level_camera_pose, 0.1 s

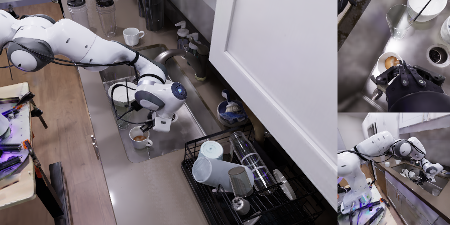R -103 915 783, -41 88 24, 64 9 76, 6. Camera 805, 0 72 70, 100 0 0
R474729446459588524564509576006

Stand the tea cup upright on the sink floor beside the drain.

R480723451465588533580510559000
